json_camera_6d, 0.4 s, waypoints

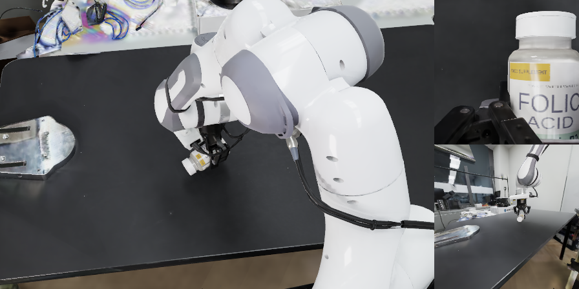R -22 31 1399, -3 68 73, -53 -63 57, 50. Camera 1156, 0 -63 -78
{"arm": {"position": [-0.022, 0.031, 1.399], "rotation": [-0.849, 0.364, -0.383, -0.528, -0.631, 0.569], "gripper": 0.050}}

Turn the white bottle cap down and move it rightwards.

{"arm": {"position": [0.120, -0.034, 1.406], "rotation": [-0.831, 0.543, 0.120, -0.326, -0.651, 0.686], "gripper": 0.011}}
